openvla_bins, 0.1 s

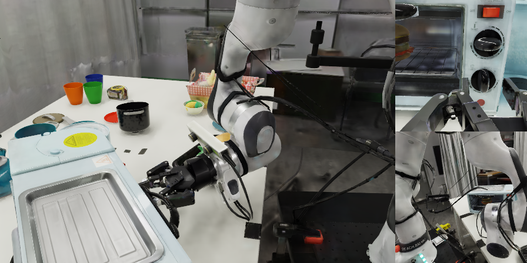R -116 133 679, -87 29 -40, -49 -41 77, 47. Camera 520, 0 -89 -45

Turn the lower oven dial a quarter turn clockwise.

126 128 127 128 128 128 137
